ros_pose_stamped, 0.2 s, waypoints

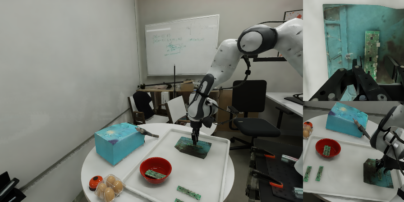R 519 -154 42, -2 0 -100, -2 100 0, 45. Camera 302 740 590, 50 -82 -27, -86 -51 -5
pose: {position: {x: 0.5192, y: -0.1536, z: 0.0417}, orientation: {x: 0.012, y: -1.000, z: 0.001, w: 0.009}}
gripper: {position: 0.0446}

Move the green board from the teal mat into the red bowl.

pose: {position: {x: 0.5230, y: -0.1524, z: 0.0298}, orientation: {x: 0.012, y: -1.000, z: -0.001, w: 0.001}}
gripper: {position: 0.0443}
